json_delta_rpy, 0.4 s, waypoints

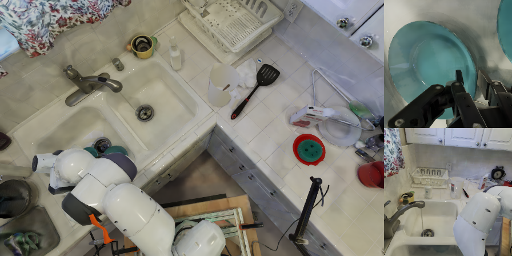R 408 419 -164, 4 -47 -88, -18 87 -47, 26. Camera 198 -41 1003, 28 -5 -96, -15 -99 0

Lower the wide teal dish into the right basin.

{"arm": {"position": {"x": 2.6, "y": 5.4, "z": -5.6}, "rotation": {"roll": 1.5, "pitch": -0.4, "yaw": 0.2}, "grip": 0.29}}
